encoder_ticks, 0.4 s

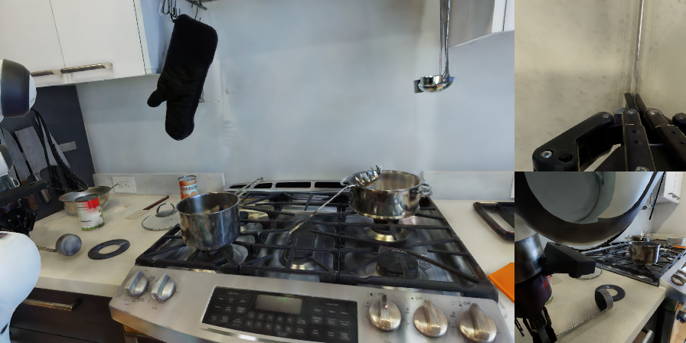R joints 44 23 30 -108 -26 120 -15, 220 553 27, 12 -16 -98, -97 -22 -8, 3. Camera -10 -569 426, 76 60 -25, 60 -79 -9
2548,2315,2395,820,1752,3413,1875,3

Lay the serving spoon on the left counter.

2556,2335,2384,840,1742,3408,1888,0
